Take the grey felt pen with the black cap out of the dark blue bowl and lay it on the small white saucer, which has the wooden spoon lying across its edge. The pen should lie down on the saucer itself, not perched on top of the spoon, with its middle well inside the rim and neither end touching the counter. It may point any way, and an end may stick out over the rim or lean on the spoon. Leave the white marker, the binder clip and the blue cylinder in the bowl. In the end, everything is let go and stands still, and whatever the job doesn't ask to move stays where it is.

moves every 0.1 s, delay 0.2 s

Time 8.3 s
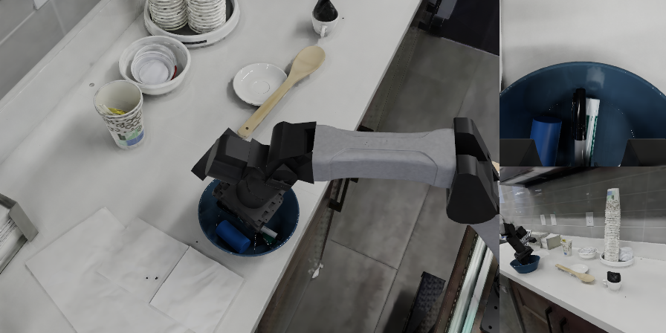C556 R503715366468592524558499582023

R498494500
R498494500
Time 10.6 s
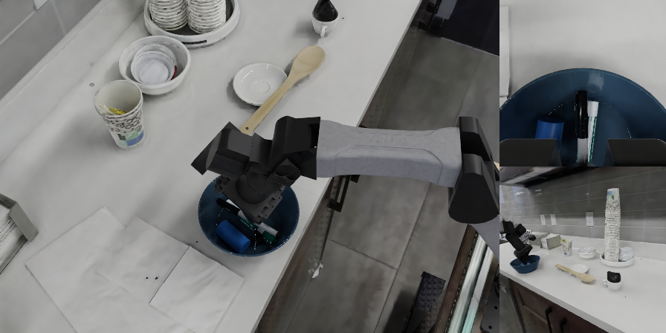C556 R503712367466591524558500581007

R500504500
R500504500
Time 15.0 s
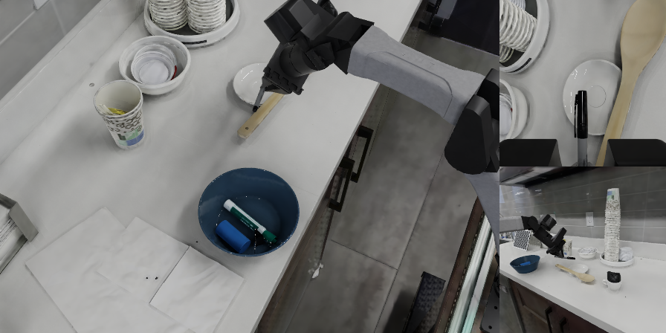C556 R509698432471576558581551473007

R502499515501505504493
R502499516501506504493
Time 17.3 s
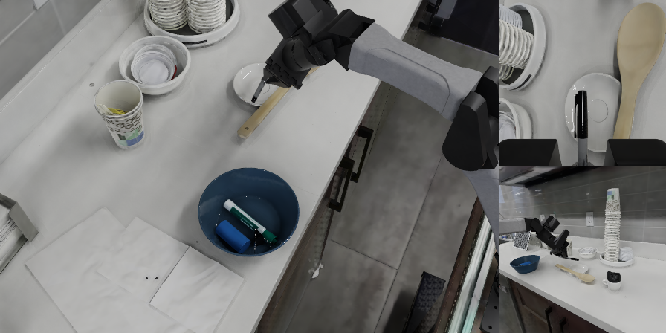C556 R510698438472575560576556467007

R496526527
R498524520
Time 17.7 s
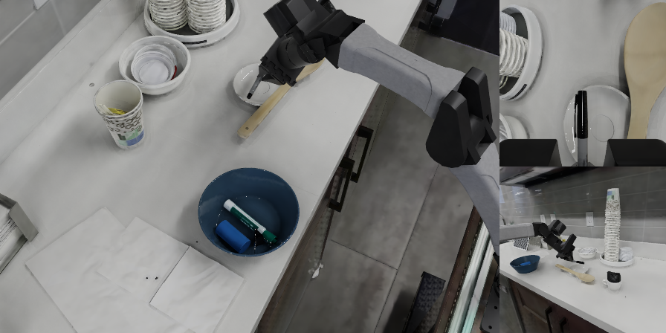C556 R508705446473575560575555465007

R495508512
R497505511
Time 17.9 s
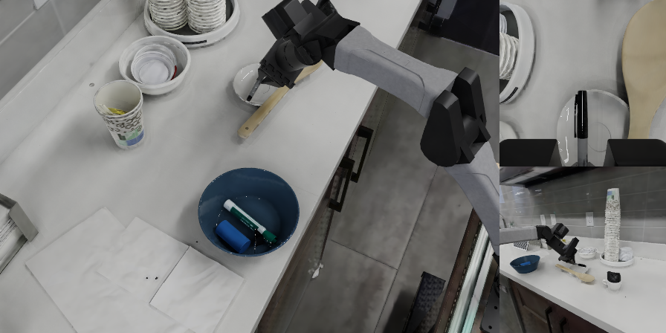C556 R508709448473576559576555464007

R499506509
R499507508
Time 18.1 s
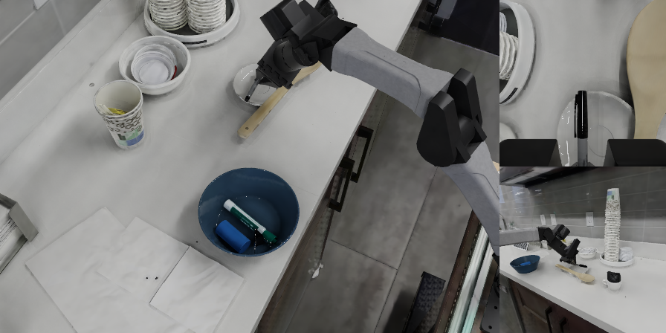C556 R507710449473575560576555465007

R499508507
R499511506
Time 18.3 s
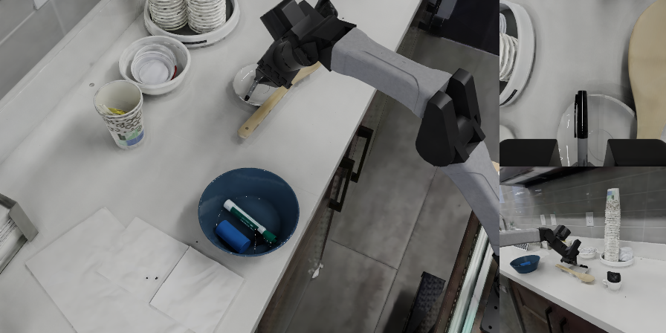C556 R506711450472575560575556465007

R500512506
R501510505
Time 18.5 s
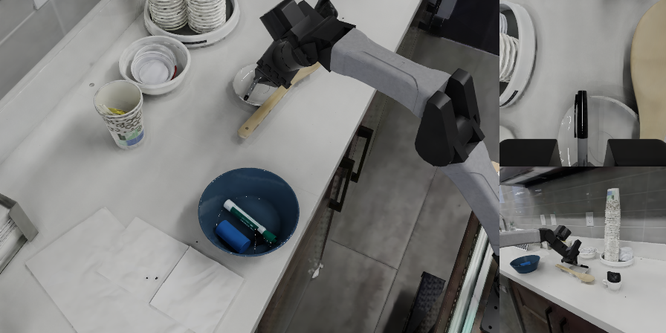C556 R506711450472575560575556466007

R502511504
R503511502
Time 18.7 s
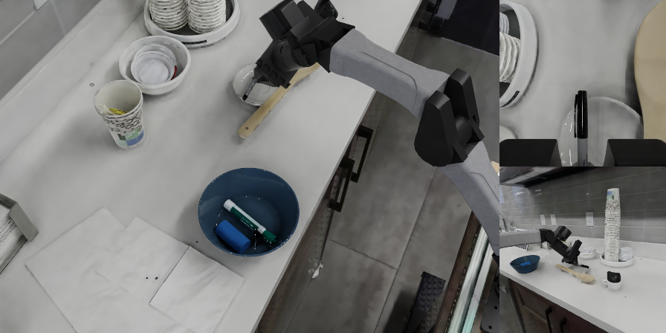C556 R505711451471574561575557466007

R503510502
R503510501
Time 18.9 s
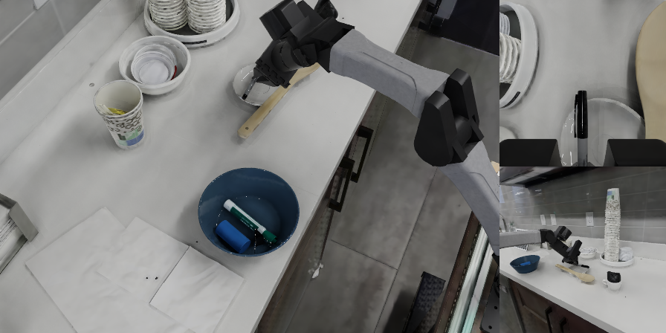C556 R505712451471574561575557466007

R503510501
R503509501
R503508501
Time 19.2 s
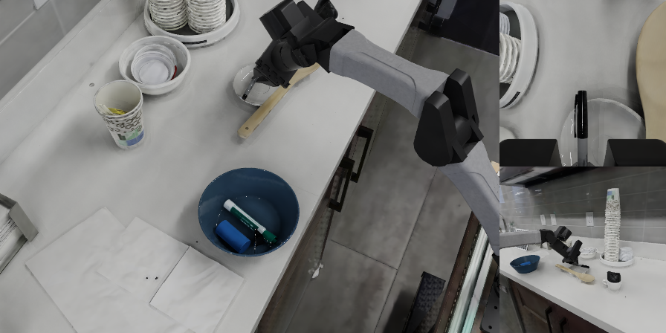C556 R505712451471574561575557467007

R502506500
R501503499
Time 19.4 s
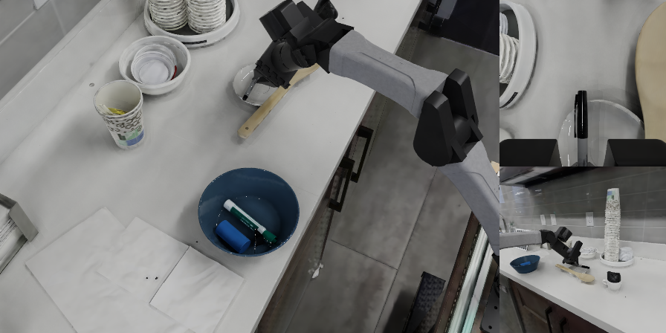C556 R506713452471574561576556467007

hold
hold
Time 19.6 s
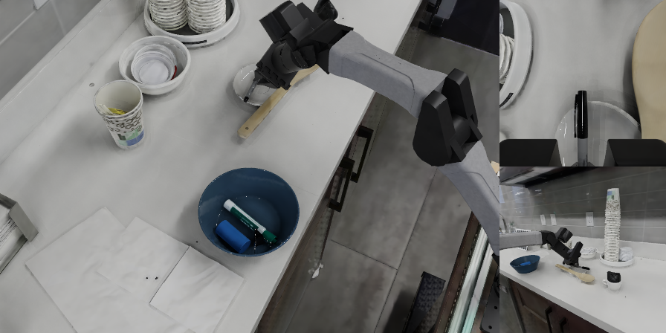C556 R506714452472575560576556467007

hold
R500499499500500500515
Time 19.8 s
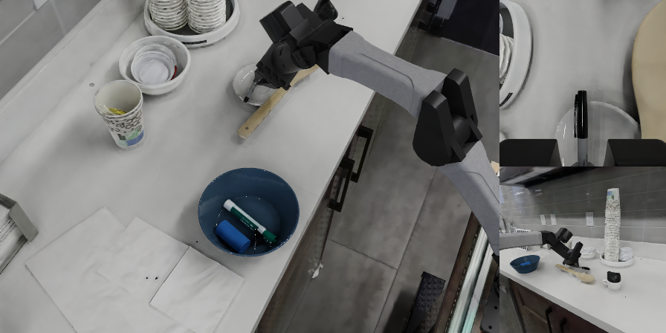C556 R506714452472575560576556467007

R500499499500500500515
R501499499500501500514
R500498500
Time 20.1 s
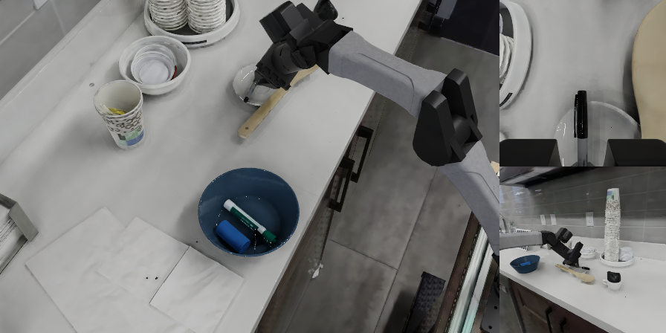C556 R506714452472575560576556467016

R500497500
R499496500
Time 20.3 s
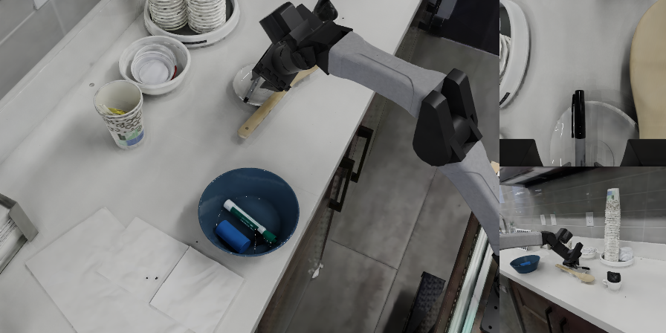C556 R506715452472575560576555466022

R499496500
R499496500
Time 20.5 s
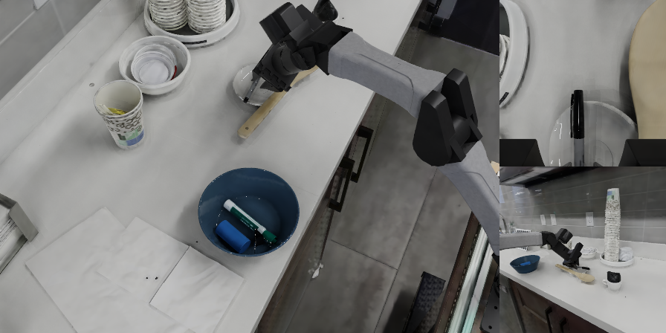C556 R506715452472575560576555466021

R500488501502500501500
R500480501503500502500
R501468501504501504500
R501455500506500506500
R504439496507500507512
R507426491509500509512
R512431484507500507515
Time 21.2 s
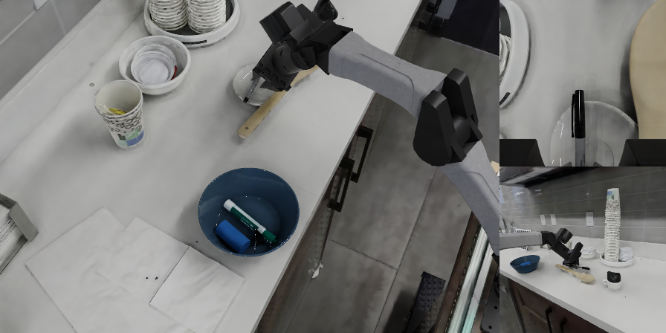C556 R506714452472575560576556467024

R515446481504501504506
R513463483503501502505
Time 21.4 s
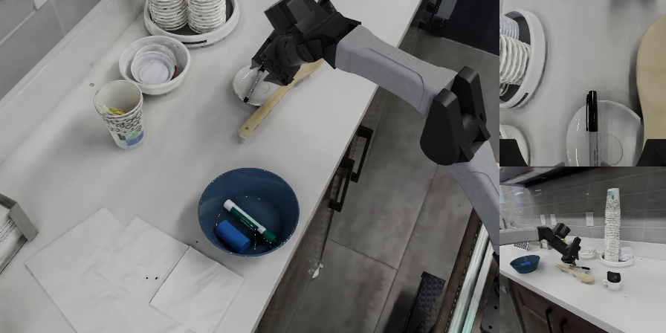C556 R508705451469572563574559468036

R512479483
R511489482
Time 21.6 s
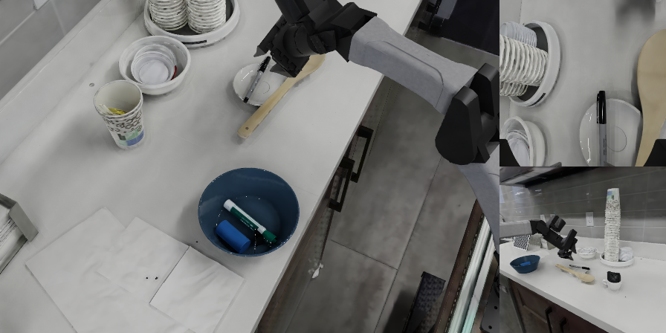C556 R510696449468569565572562470042

R509488484499500499500
R507483487
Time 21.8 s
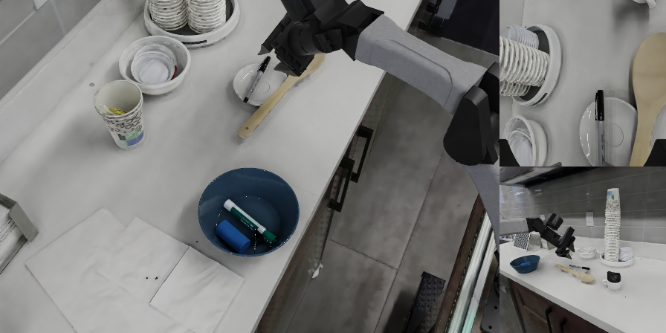C556 R512695447469569565573562469042

R507479488
R508479487
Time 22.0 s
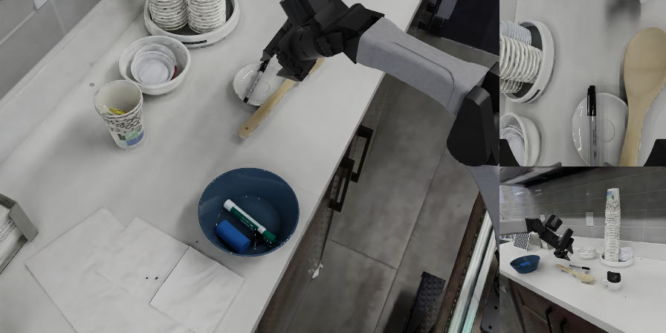C556 R513696445470571564574560468042

R509480486
R507481488
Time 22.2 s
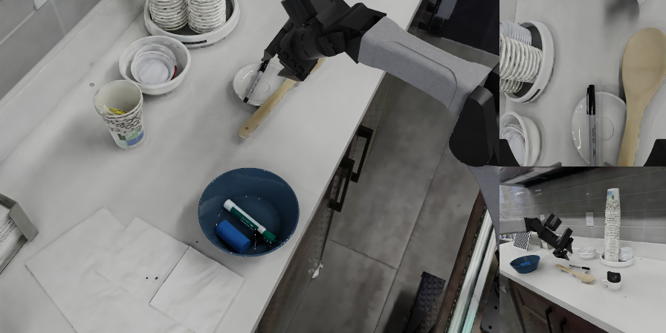C556 R513695444470571564574560468042

R505483491
R502484494
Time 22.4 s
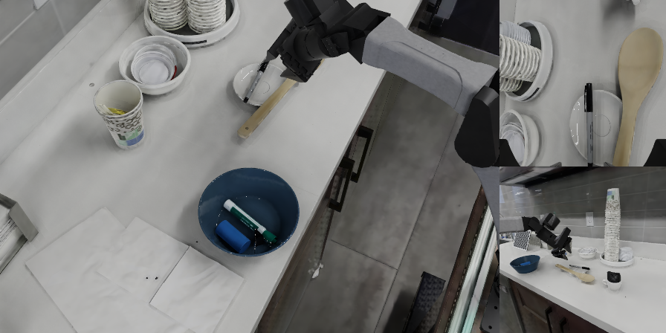C556 R515694443470571563574560468042

R502485495
R501485496
